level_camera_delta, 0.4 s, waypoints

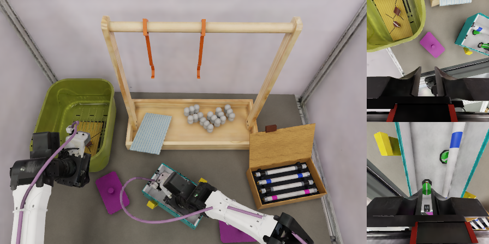R 8 966 211, -30 93 20, 54 0 84, 23. L -320 809 266, 15 91 39, 97 -5 -24, 40. Camera 1050, 1 86 50, 100 -1 0

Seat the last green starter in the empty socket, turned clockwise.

R499498501501500500477 L490490496502501506499
